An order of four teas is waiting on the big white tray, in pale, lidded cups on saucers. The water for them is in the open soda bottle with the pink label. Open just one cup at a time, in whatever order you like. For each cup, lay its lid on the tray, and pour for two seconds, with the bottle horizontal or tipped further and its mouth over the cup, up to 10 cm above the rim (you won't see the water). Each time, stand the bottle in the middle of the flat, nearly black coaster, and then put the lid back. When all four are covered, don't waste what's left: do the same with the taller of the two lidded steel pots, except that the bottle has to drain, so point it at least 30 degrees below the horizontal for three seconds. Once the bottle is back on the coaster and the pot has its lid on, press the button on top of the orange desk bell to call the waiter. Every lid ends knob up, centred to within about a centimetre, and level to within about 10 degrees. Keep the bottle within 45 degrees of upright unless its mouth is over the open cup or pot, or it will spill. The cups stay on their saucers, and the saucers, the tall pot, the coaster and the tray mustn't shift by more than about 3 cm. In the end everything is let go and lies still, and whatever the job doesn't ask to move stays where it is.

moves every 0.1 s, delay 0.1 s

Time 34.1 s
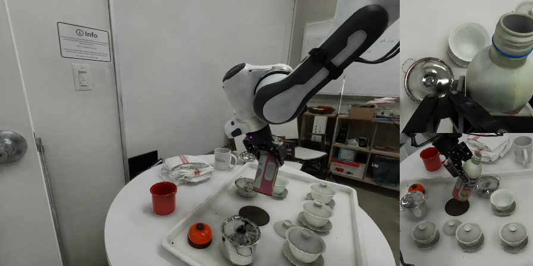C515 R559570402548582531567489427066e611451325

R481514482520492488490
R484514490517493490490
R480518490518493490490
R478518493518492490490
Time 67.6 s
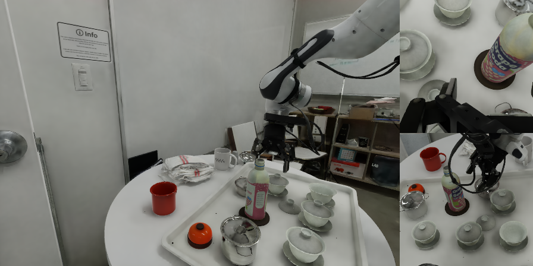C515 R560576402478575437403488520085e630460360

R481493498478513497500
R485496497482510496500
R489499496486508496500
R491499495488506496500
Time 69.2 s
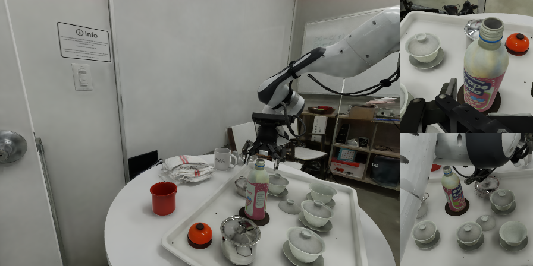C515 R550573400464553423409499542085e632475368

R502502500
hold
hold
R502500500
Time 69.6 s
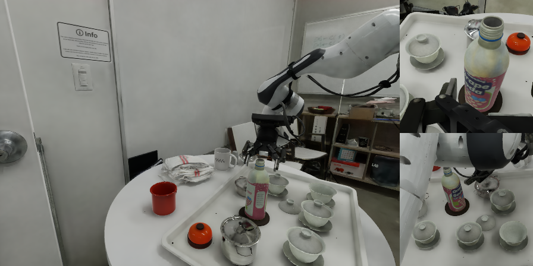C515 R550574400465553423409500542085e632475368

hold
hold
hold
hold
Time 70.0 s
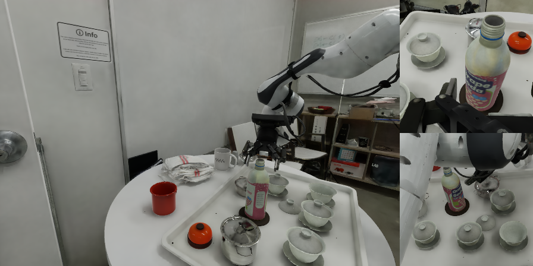C515 R551574400465553423409500541085e632475368

hold
R497505491
R493511484
R489520473
R485528465
R488525471
R489522475
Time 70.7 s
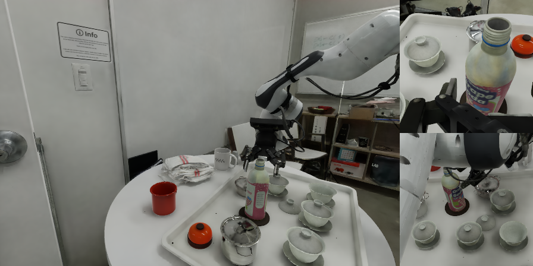C515 R548579392467552421408502540085e630476366

R491517480
R493514484502502502500
R493513486502502502500
R494510490502502502500
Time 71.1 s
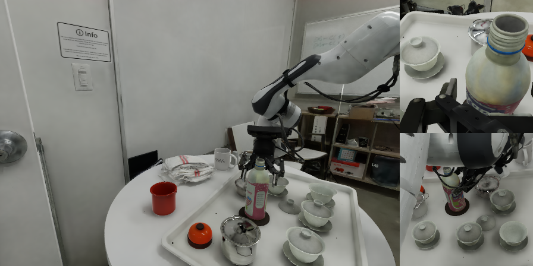C515 R546582387468553421408503539085e628476365

R495507493502503502500
R496505496502503502500
R497503497501503502500
R498502498501502502460
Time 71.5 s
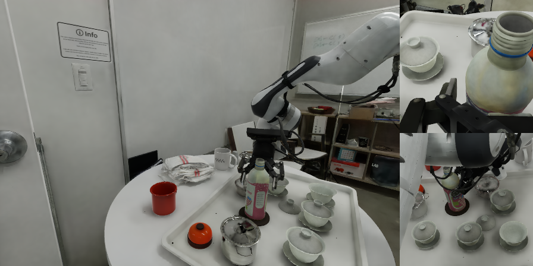C515 R545584386468553421408503539085e628476364

R498502499502502502460
R499502499502502502460
R500500499501501501460
R501498500501501500460
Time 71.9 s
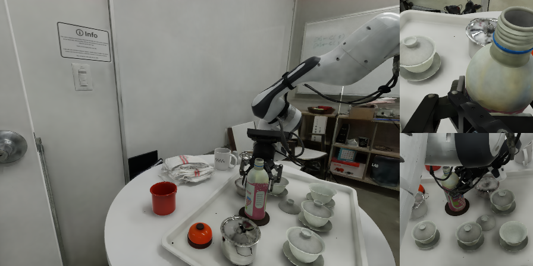C515 R544584386465552422409500541066e628475364

R501498500501500500460
R501494500501500500460
R501490501
R501484501
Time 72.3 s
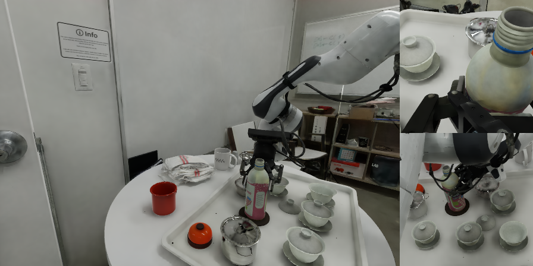C515 R545584385465553423409500541066e628474364

R501477501
R501473501
R501471500
R502477499
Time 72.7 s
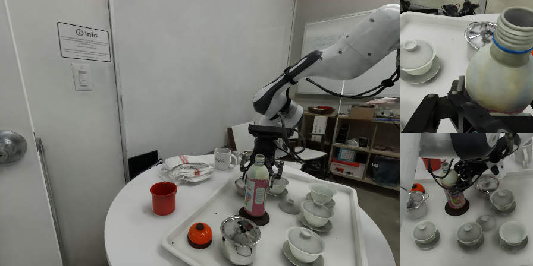C515 R544580386464553423409499541066e628471363

R502483498
R503490498
R503493498
R502495499
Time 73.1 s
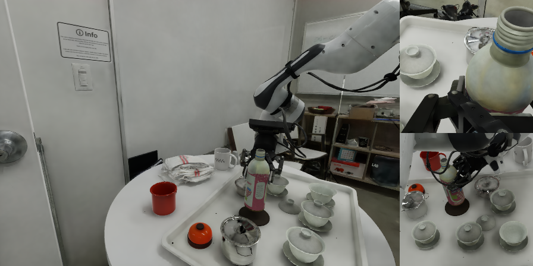C515 R544577386464554424409498541066e629468363

R502494499
R501494500
R501494499
R500495499
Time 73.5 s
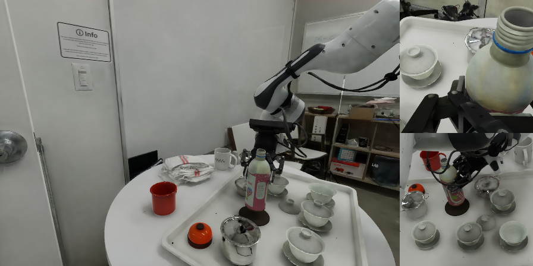C515 R545576386465554423409499541066e629467363

R500497500
hold
hold
hold
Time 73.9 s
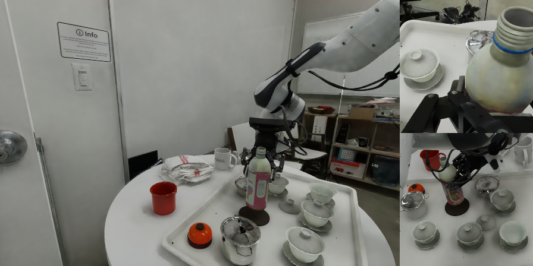C515 R545575386465553423409500541066e629466362

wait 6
R509497505501500500490
R518492510503500501490
R529485516505499502490
R537477518507499503490
R542473518507499504490
R545470516508499504490
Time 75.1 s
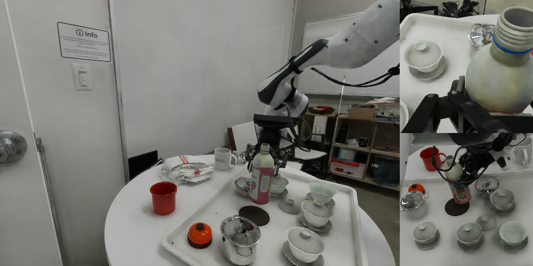C515 R550573391464556425409498542066e631463363

R546470515508498504490
R547471514509498505490
R537479507507498504490
R537481508508499504490
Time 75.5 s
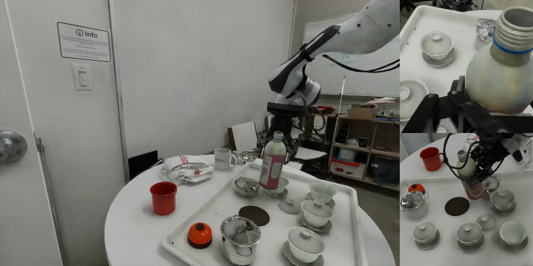C515 R562563400462560430409491541066e637453362

R538482509509499504490
R541482513510498504490
R534485510509499503490
R536487512510499504490
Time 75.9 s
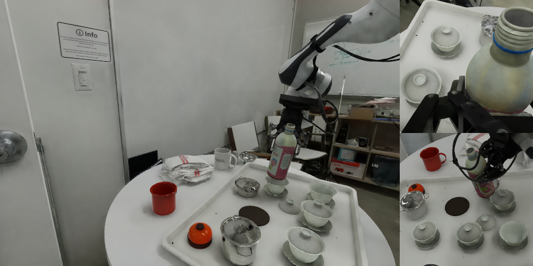C515 R570559404461563433410487540066e640448360

R539489513511499504490
R543491516512499504490
R536493511510499503490
R537499512511499504490
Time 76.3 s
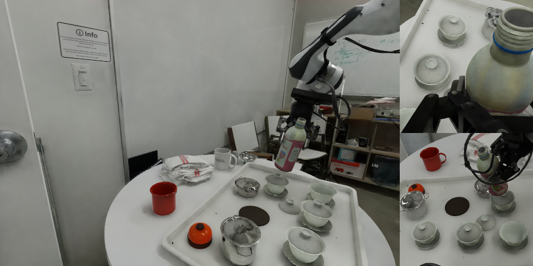C515 R581555410458567439410480539066e645442359

R539506512512498504490
R535510510511498504490
R535520508512498504490
R533529507513498504490
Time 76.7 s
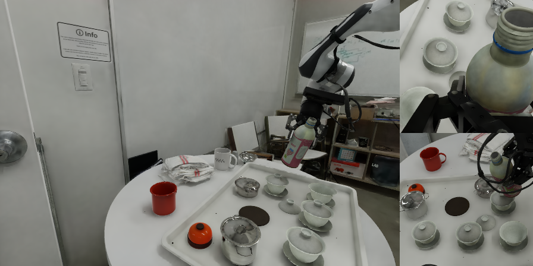C515 R591556415456570445411473537066e649439359

R529531504513498504490
R524537502513499505490
R519541501513499506490
R516546502514500506490
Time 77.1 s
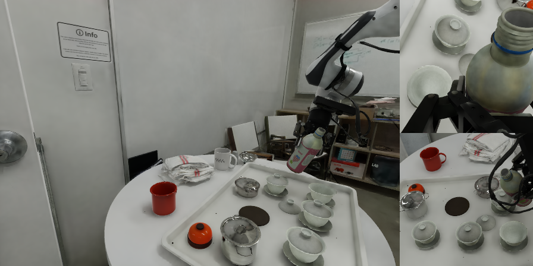C515 R599566417454575452412467533066e650439359

R510536501511499505490
R507537503513499506490
R505538506516499507490
R503536511521499509490
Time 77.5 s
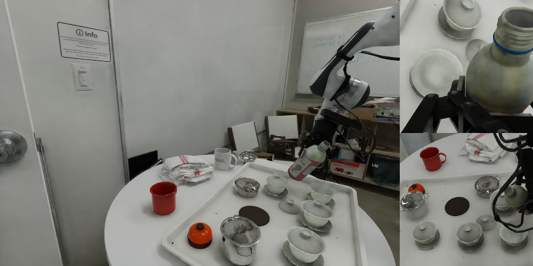C515 R601577418450577460413459529066e650441361

R504534513524499509490
R503526514526499510490
R503519515528499510490
R502514514528499510490
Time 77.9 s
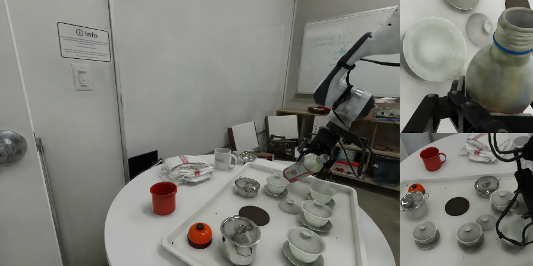C515 R601585423442579479419445518066e651442362

R503511512528499509490
R503508510528499508490
R504505508529499507490
R504502506529499507490
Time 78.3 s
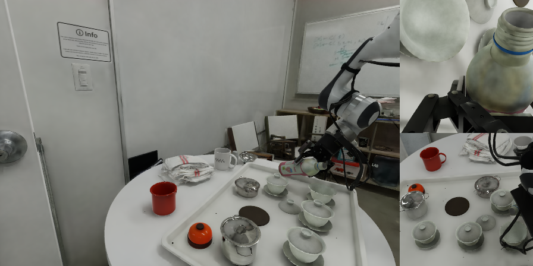C515 R600587428433574500426433503066e654443364

R504499504529499507490
R505495502528499506490
R506493501528498506490
R504489498526498506490
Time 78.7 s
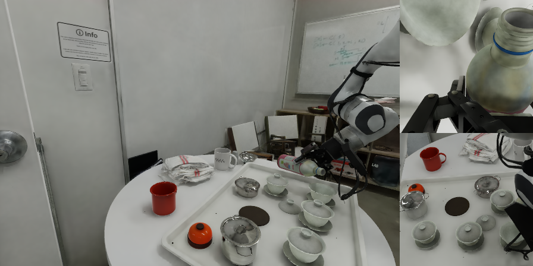C515 R599586431427565520432428484066e656443365

R504485496525498506490
R504486494520498505490
R504486493516498503490
R504489492510499501490
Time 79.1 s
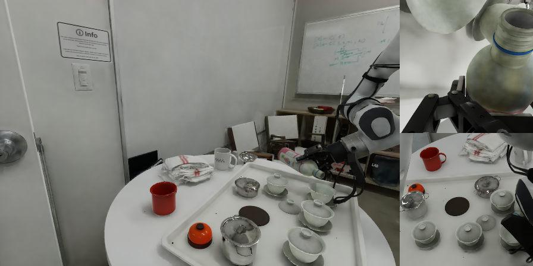C515 R599584432422554532438428469066e658442365

R504491492507499500490
R503492491504499499490
R503494491503499499490
R504494491
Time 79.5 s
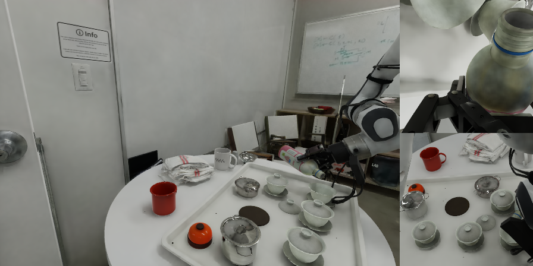C515 R599583432421552534438429466066e659442365

R504495491
R504496492
R503496495
R501498497
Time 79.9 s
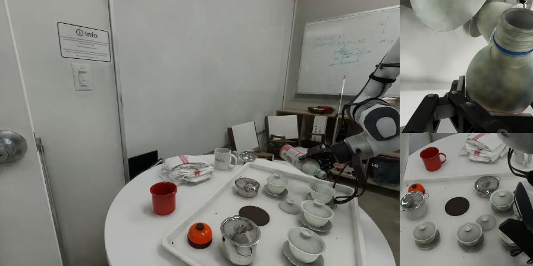C515 R600582430422552534438430465066e660441364

R500499499
hold
R499502501
R500502501
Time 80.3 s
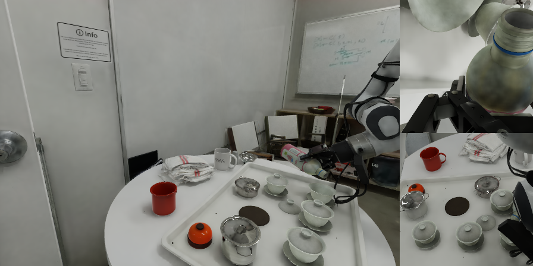C515 R600581430422551535438430464066e661440364

R500502502
R500502502
R500502502
R500502502
R500502502
R500502502
R500502502
R500502502
R500502502
R499502502
R499502501
R499502500
R499503500
R499503500
R499502500
R499502500
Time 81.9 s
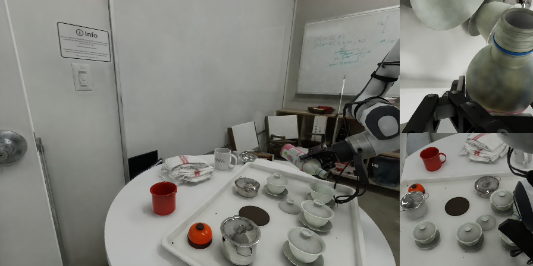C515 R600581430422552535438430464066e660440364

hold
hold
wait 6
R501503500496500498490
R501506499492500497490
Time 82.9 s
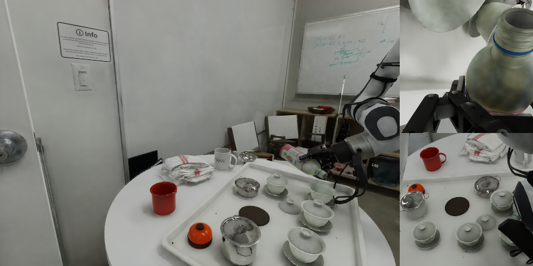C515 R600582430422552534438430465066e660441364

R500510498486499495490
R499513497482499493490
R500513497478499492490
R500513496476499491490
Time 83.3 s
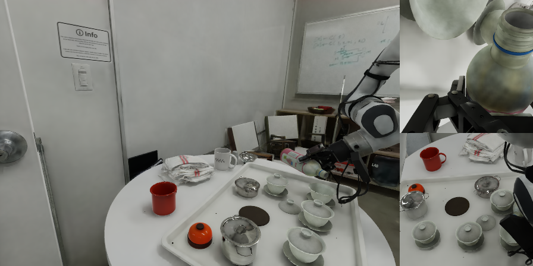C515 R601585430426562526433429477066e659441364

R500511494474499491490
R502510493474499490490
R503507491474500490490
R504505489474500490490
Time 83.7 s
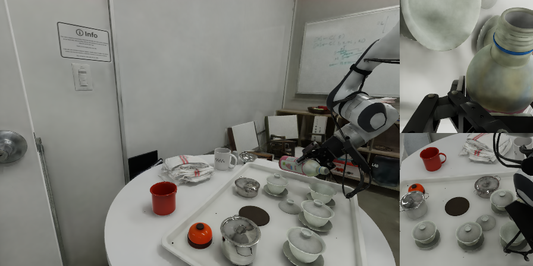C515 R601586428431572509428431492066e656441364

R504501487474500490490
R503498484473500490490
R503494481472500491490
R503492478472499491490
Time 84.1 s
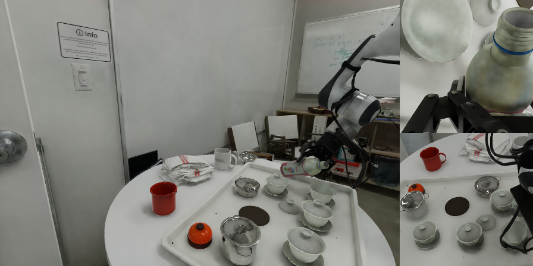C515 R601586426440579491420440509066e654441363

R503486477472499491490
R503480476471499491490
R499469479473499491490
R496459481474499492490
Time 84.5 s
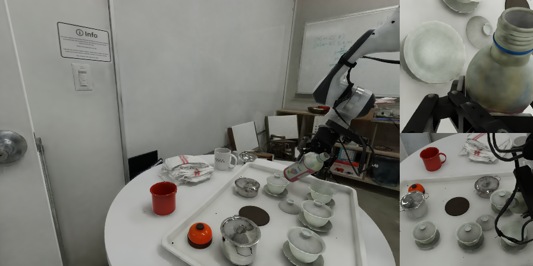C515 R601580420448579467415454525066e652441361

R486449481476499492490
R477440478477499492490
R471447474480499493490
R469456471483499493490
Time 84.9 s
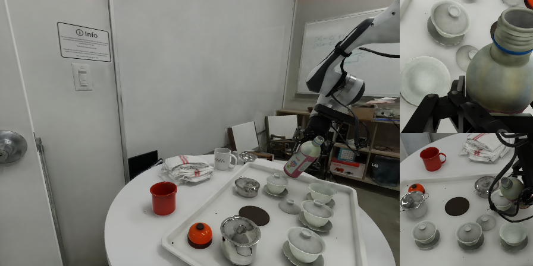C515 R595568417452574453413464533066e650440360

R470466470485498494490
R482478475488498495490
R481485474489498496490
R478489473488498496490
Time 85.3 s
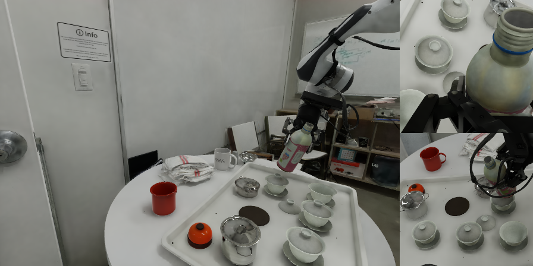C515 R583559411455571445411473537066e647439358

R472490470487498496490
R477493476489498496490
R474499476489498496490
R473504476488499496490
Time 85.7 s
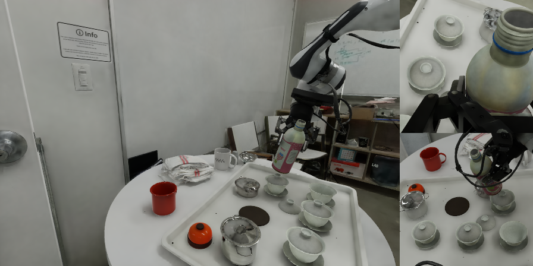C515 R574556404458568440410479539066e645440357

R468507474487499496490
R475507479489499497490
R473511480488499498490
R472515480488500498490
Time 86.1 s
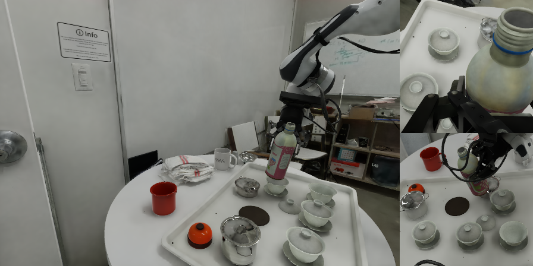C515 R565558398461565435409485539066e640444357

R469518478486500498490
R476516482488500498490
R476520483488500498490
R476524484489500498490
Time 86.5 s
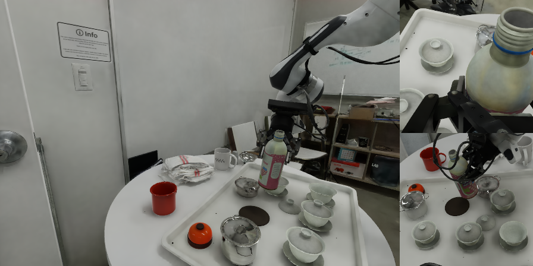C515 R557564392463561430409491541066e636451359

R474527484488500499490
R479522486489499499490
R482523489491499500490
R486521493492500500490
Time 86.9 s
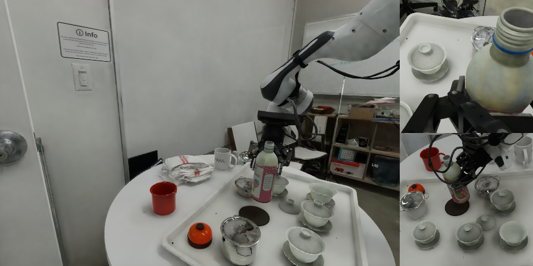C515 R550572388464557426409496541066e632459361

R489519495493500500490
R491516496494500500490
R493513496494500501490
R495508496495500501490
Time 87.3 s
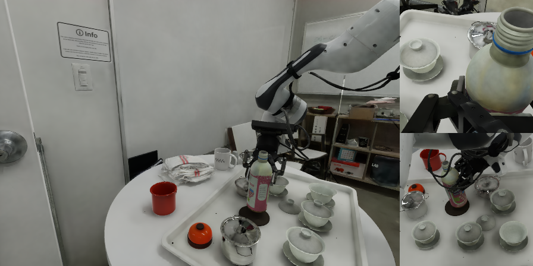C515 R546579386465556425409498541066e629467363

R497506496495500501490
R498505497495500501490
R498505497495500501490
R498505497495500501490
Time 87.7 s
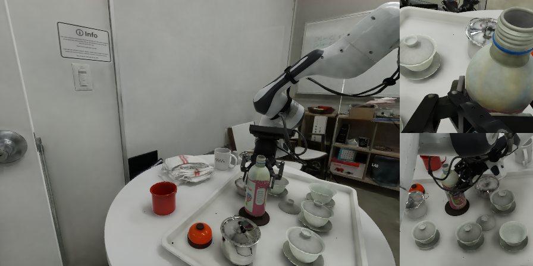C515 R545582386465555425409498541066e628470363

R499506496495500501490
R500504496495500500490
R500501497495500500490
R501499497496500501490
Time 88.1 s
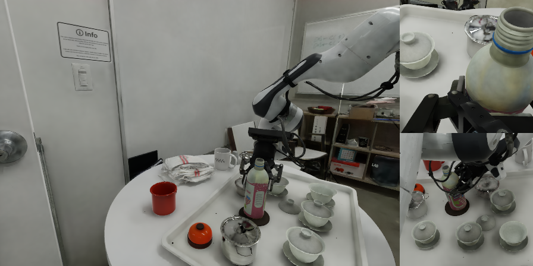C515 R544584386465555424409498541066e628473364

R501499497496500501490
R502499497496500501490
R502499497496500501490
R502499497496500501490
R502499497497500501490
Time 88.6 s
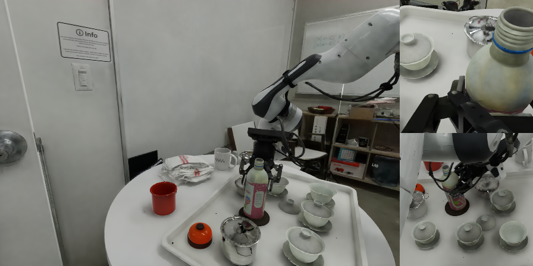C515 R544584386465554423409498541066e628474364

R502499498
R501500498
R501500498
hold
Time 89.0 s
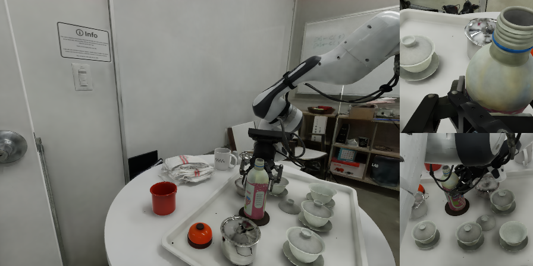C515 R544584386464552423409499541066e628474364

hold
hold
hold
R501500500500500500518
R501501500500500500518
